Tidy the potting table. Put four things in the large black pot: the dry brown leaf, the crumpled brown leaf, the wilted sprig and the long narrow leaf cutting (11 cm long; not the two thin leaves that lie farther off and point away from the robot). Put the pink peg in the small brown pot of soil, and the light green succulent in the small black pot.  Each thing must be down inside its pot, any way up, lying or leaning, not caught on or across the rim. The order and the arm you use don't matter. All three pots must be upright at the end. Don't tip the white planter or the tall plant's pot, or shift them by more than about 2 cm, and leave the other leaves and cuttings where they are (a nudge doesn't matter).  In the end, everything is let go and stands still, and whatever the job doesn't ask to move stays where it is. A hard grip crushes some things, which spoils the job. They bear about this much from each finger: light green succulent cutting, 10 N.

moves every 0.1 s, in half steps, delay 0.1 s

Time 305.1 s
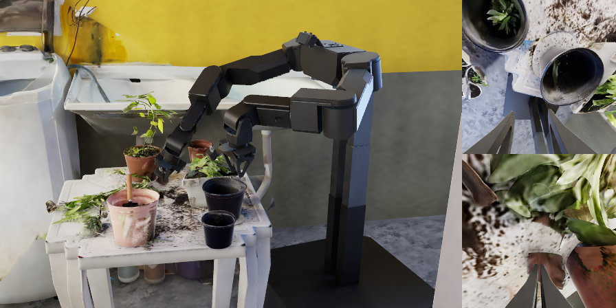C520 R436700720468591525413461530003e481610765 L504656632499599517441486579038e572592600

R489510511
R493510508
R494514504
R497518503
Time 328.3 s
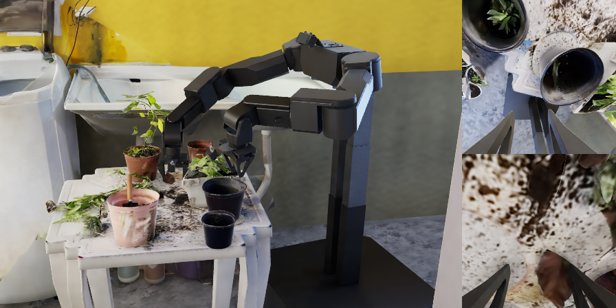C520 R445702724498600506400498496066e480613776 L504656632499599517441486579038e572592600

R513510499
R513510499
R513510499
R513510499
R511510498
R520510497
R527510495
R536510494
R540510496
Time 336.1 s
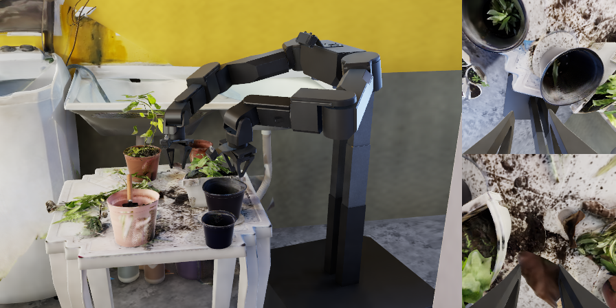C520 R453674687501597477405508529041e479606769 L504656632499599517441486579038e572592600

R518442389470508493500
R530446392470508493500
R538448392471508491500
R558456396471508491500e516530457
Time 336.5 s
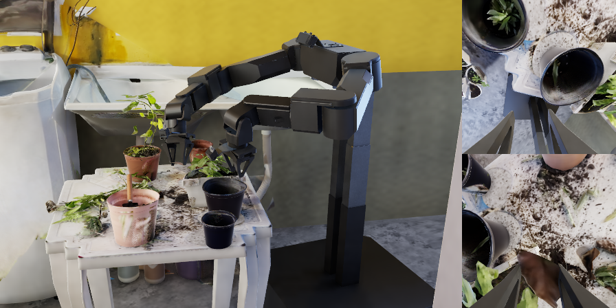C520 R457662665504589454408521533041e481607761 L504656632499599517441486579038e572592600

R569464400473508492500e518540458
R598492415480504497500
R615508426489504502500
R622534447497498509500
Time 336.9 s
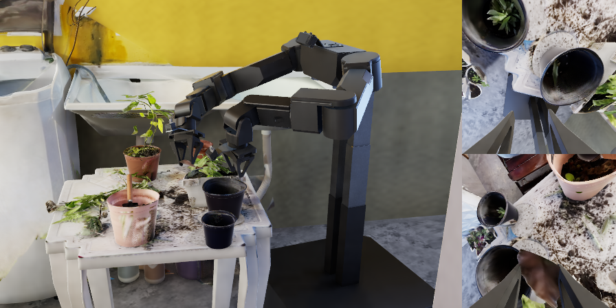C520 R466658652501582443413528540041e483612755 L504656632499599517441486579038e572592600

R623558463503496514500
R607582482510496514500
R594590488510494512500
R570580490507496509500e532554471
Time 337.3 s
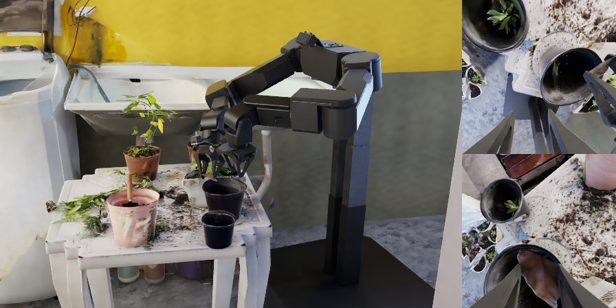C520 R483669648492583445412520544041e487621751 L504656632499599517441486579038e572592600

R555574489507496505500e531552475
R545562489
R531548486503498503500
R514536490
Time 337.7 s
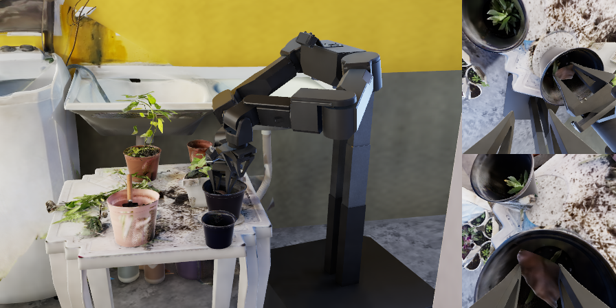C520 R492681647491585447411517543041e492629748 L504656632499599517441486579038e572592600

R511532493
R509520493501498503514
R507512492501498503510
R507508492500498504507
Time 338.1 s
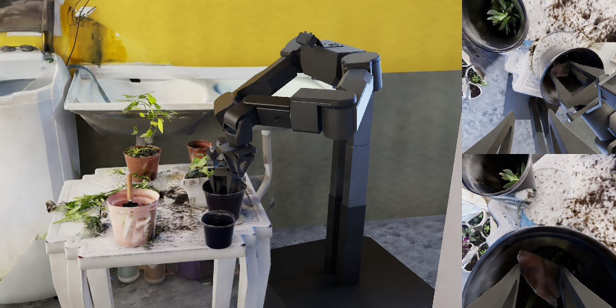C520 R492685647490585448412517544047e493631747 L504656632499599517441486579038e572592600

R507506492
R509508493
R511508493
R509506493
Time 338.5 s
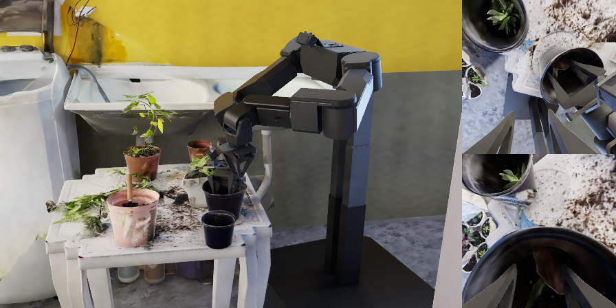C520 R493685646490585448411516543050e493631747 L504656632499599517441486579038e572592600

R503504497
hold
hold
hold
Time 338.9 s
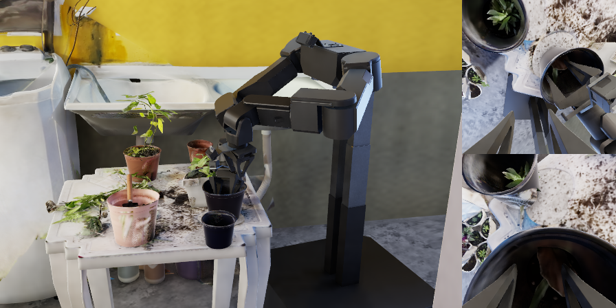C520 R493686646489585448411515543050e493630746 L504656632499599517441486579038e572592600

hold
R491476501506496502500
R483452504510494502500
R459416512509486503500
R443392521507478503500
R421402541506482502510
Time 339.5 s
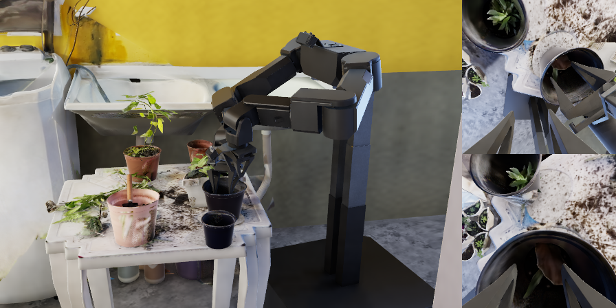C520 R491675647495589455406511532050e489622747 L504656632499599517441486579038e572592600

R397416560504490500510
R386446571504500500506
R382462569500506500500e476480566
R385492574498514499500e483504568
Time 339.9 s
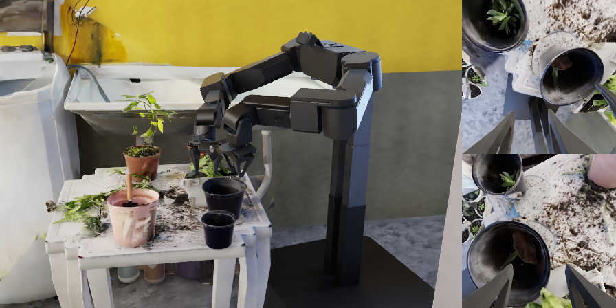C520 R475664658498591458404510525059e483613756 L504656632499599517441486579038e572592600

R382510576495520502500
R393542580495522502500
R400552580496524505500
R411562584498524506500
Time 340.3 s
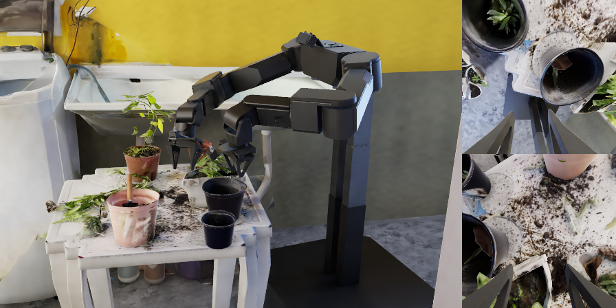C520 R456670670490589455407508536059e482615766 L504656632499599517441486579038e572592600

R417568584498520506500
R430572585502516505500
R436574587507514505500e509534540
R455566571509506505500e507528526
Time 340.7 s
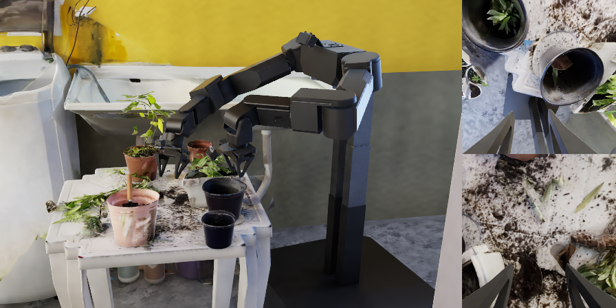C520 R443683683481588457410502543059e482620773 L504656632499599517441486579038e572592600

R466560556506504500500
R472540530
R475532514
R485518505
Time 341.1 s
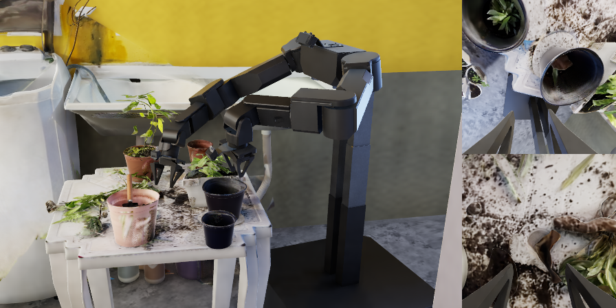C520 R439692690480589459411501545059e483623774 L504656632499599517441486579038e572592600

R499508497
R505500491
R505498493
hold
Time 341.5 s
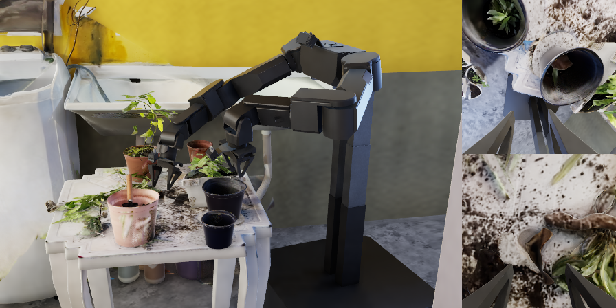C520 R437694691480589460411500546059e484624773 L504656632499599517441486579038e572592600

R501498496
hold
hold
hold
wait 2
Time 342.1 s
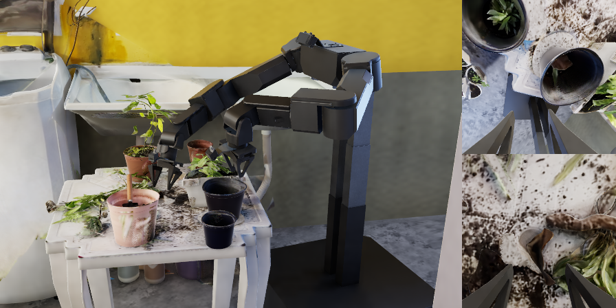C520 R438694690480589460411501546059e484624773 L504656632499599517441486579038e572592600

hold
R496512492497496503495
R492524486492494505495
R492538488492494504500
R492546493495494502500
R489538500
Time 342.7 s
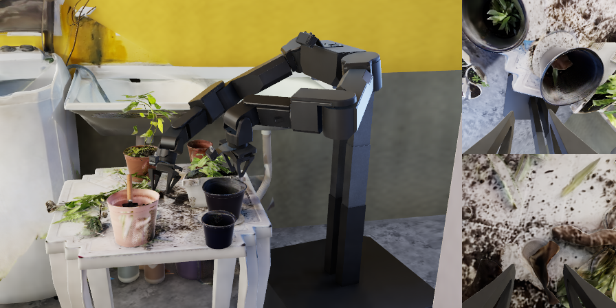C520 R437698686480585452408500540055e484625770 L504656632499599517441486579038e572592600

R490528505
R492518504
R494516504
R499512504501502498495
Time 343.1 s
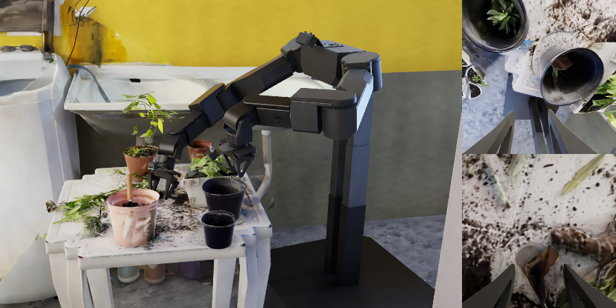C520 R435702686479585452408500540055e485626765 L504656632499599517441486579038e572592600

R500508504501502498495
R500506506500502500490
R500506506500502500490
R500506506500502500490
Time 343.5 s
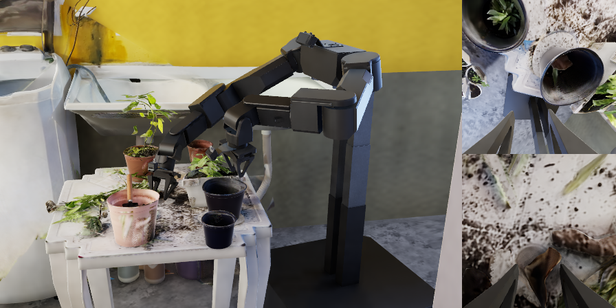C520 R436702685479585452408500539041e485626765 L504656632499599517441486579038e572592600

R500506506501502498490
R500506506501502498490
R498506506500502500490
R498506506500502500495
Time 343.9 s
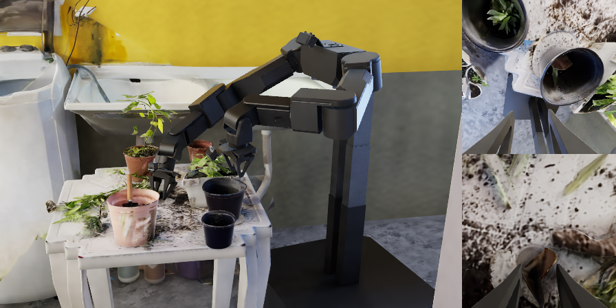C520 R436702685479585452408500539038e486626765 L504656632499599517441486579038e572592600

R500506506501502498495
R501498513503502499495
R506492519500502500505
R516468532
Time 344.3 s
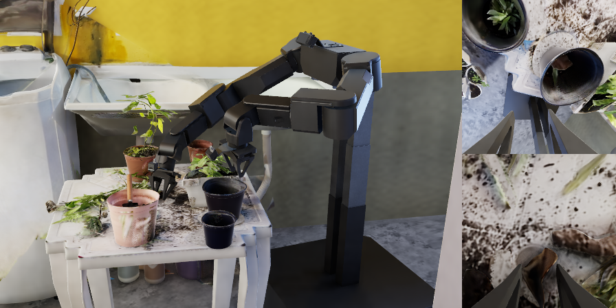C520 R437702685479586453408500540038e485626768 L504656632499599517441486579038e572592600

R520448550
R507450539
R504466506494498500500
R503480491
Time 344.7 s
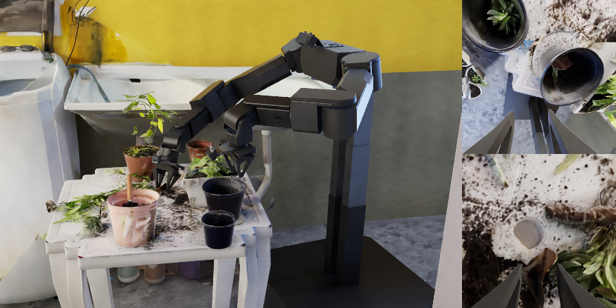C520 R437698695478587455409498541038e484626778 L504656632499599517441486579038e572592600

R507480481
R504482482
R504482484
R503486486
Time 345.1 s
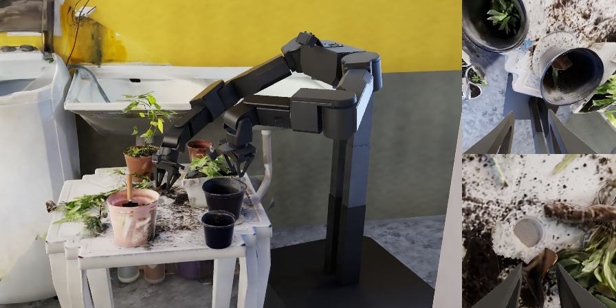C520 R438697694478586454409499541038e484626778 L504656632499599517441486579038e572592600

R503490491
R500494494
R499494497
R498496499
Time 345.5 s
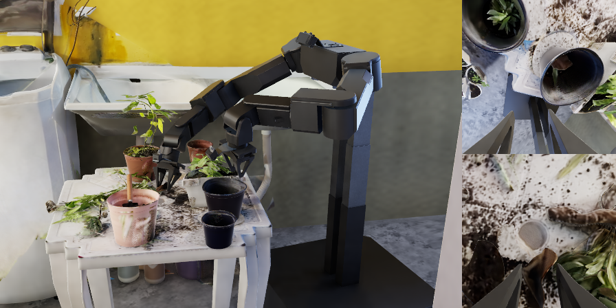C520 R439697693479586453409500541038e484626778 L504656632499599517441486579038e572592600

R498496499
hold
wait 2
R505484487503500499500
R510466474503500497500
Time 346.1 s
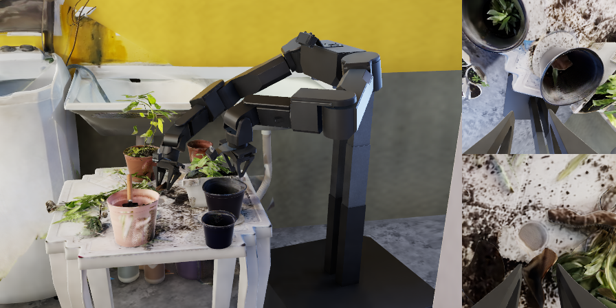C520 R439696693479587455409500541038e484625777 L504656632499599517441486579038e572592600

R522434442500498496500
R535416423498498493500
R550412412496496492500
R557418410495494490500
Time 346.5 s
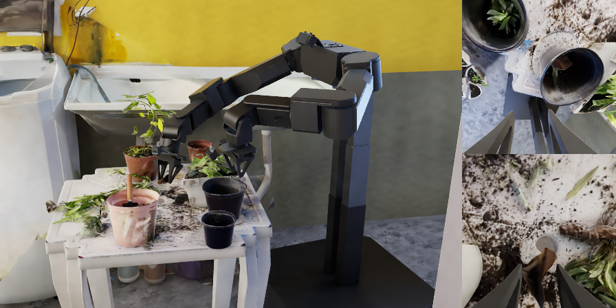C520 R443685684483588456409504542038e483621773 L504656632499599517441486579038e572592600

R566434414493494489500
R568442414493494491500e509506452
R579454419494494493500e514516452
R585460416493494495500
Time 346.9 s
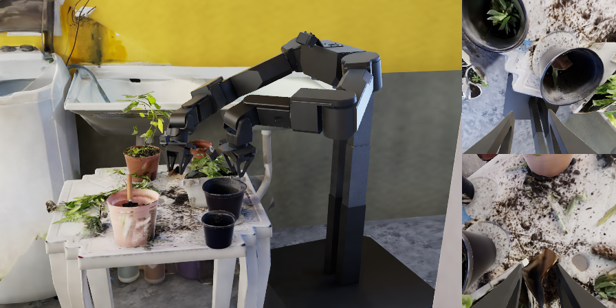C520 R454670667491587452409512540038e483619764 L504656632499599517441486579038e572592600

R601480429500492496500
R605488437502494494500
R612508450507494498500
R615528462510496502500
